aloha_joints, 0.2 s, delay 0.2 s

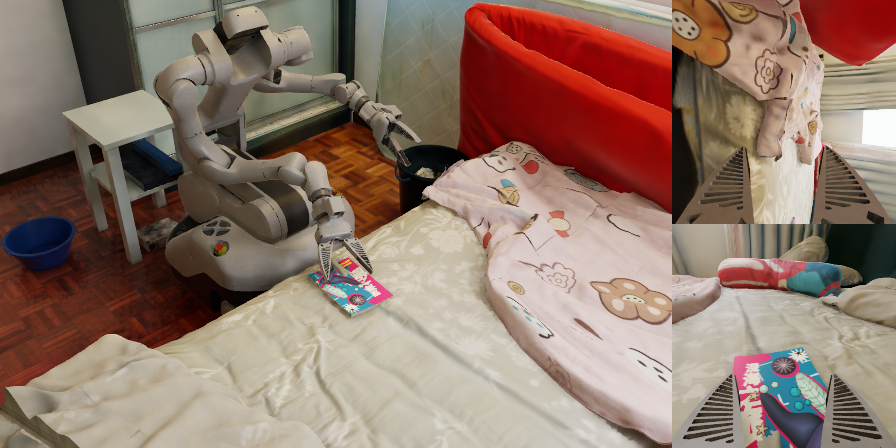R joints -57 14 -28 -108 1 -37 -52, 591 -99 454, 84 -34 -42, -34 -94 7, 118. L joints 109 -6 -55 -136 -131 40 19, 308 448 524, 93 1 -36, 36 0 93, 99. Camera 1585 -1026 1550, -62 55 -56, 66 75 0
[1.908, -0.102, -0.954, -2.366, -2.290, 0.697, 0.337, 0.82, -1.003, 0.239, -0.493, -1.888, 0.016, -0.648, -0.904, 0.98]

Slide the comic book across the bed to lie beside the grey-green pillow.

[1.908, -0.102, -0.954, -2.366, -2.290, 0.697, 0.337, 0.83, -1.007, 0.267, -0.530, -1.810, 0.003, -0.582, -0.934, 1.00]
